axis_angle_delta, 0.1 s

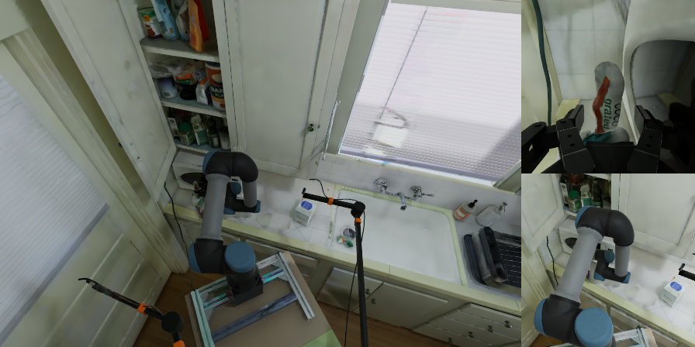R 670 48 146, 63 70 -34, 74 -67 -1, 58. Camera -411 96 1433, 60 -27 -75, -41 -91 0

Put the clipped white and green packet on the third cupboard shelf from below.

position: 0.0 0.2 0.0; rotation: -0.30 0.27 0.91 0.5; gripper: 1.7
